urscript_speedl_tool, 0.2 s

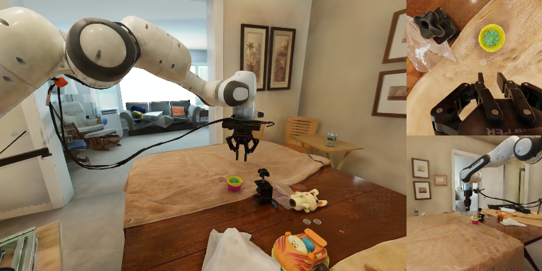R 158 280 664, -1 100 0, -92 -1 40, 32. Camera 405, -1 26 97, 100 2 0

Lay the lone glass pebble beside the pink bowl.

speedl(in_tool([0.001, 0.001, 0.003, 0.00, 0.00, 0.00]), a=5)
rq_move(163)
